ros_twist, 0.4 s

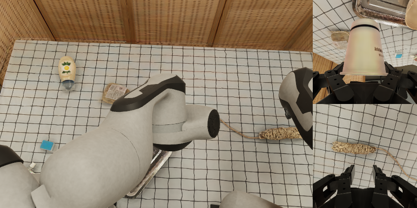R 346 -382 220, 0 0 -100, -25 97 0, 35. L 298 132 177, 24 69 -68, -95 32 -1, 68. Camera -5 20 1025, 38 4 -92, 12 -99 0

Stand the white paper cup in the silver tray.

right_twist: {linear: {x: 0.000, y: 0.000, z: 0.000}, angular: {x: 0.00, y: 0.00, z: 0.00}}
right_gripper: {position: 0.035}
left_twist: {linear: {x: -0.110, y: -0.021, z: -0.125}, angular: {x: 0.37, y: -0.08, z: 0.35}}
left_gripper: {position: 0.068}
